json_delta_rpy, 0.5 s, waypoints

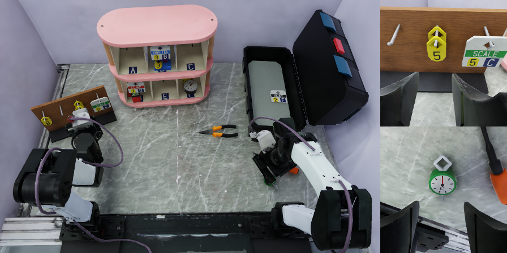R 166 -300 55, 13 9 -99, 53 -85 -1, 57. L 352 367 123, 91 40 -3, 40 -92 0, 41. Camera -185 13 961, 52 -3 -85, -2 -100 2

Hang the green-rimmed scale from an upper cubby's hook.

{"right": {"position": {"x": 13.9, "y": 2.7, "z": -25.1}, "rotation": {"roll": -0.1, "pitch": -2.1, "yaw": 1.4}}, "left": {"position": {"x": -0.1, "y": 0.0, "z": 0.0}, "grip": 0.48}}
